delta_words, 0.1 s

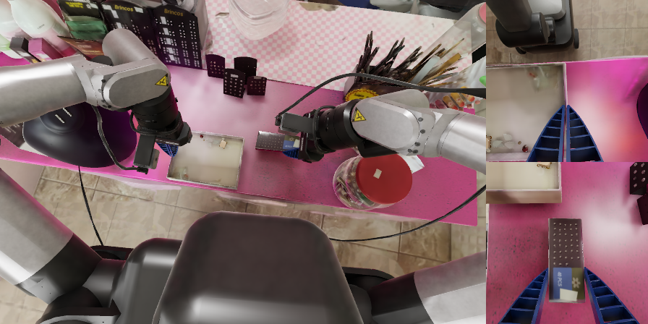R 123 666 194, -45 89 9, 17 -1 99, 47. L -185 659 170, -3 95 -31, -99 2 15, 3. Camera 718, 0 98 21, 100 0 0

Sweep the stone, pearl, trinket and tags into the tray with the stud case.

R right 0 tipaway 0 close 11 L left 10 down 3 away 16 tipaway 1 tipleft 1 close 3
